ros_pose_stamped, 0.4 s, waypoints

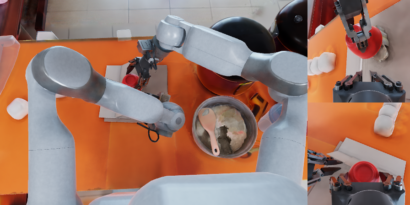R 500 88 98, -17 50 -85, 94 33 1, 78. L 422 98 63, 47 50 -72, -9 -79 -61, 19. Camera 115 12 964, 32 -1 -95, -5 -100 0
right_pose: {position: {x: 0.5005, y: 0.0883, z: 0.0982}, orientation: {x: -0.555, y: -0.786, z: -0.162, w: 0.221}}
right_gripper: {position: 0.0781}
left_pose: {position: {x: 0.4224, y: 0.0982, z: 0.0634}, orientation: {x: -0.921, y: 0.121, z: -0.218, w: 0.301}}
left_gripper: {position: 0.0195}

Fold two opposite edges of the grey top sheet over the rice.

right_pose: {position: {x: 0.5015, y: 0.0864, z: 0.0962}, orientation: {x: -0.556, y: -0.785, z: -0.161, w: 0.221}}
right_gripper: {position: 0.0719}
left_pose: {position: {x: 0.4234, y: 0.0928, z: 0.0740}, orientation: {x: -0.930, y: 0.112, z: -0.222, w: 0.273}}
left_gripper: {position: 0.0203}
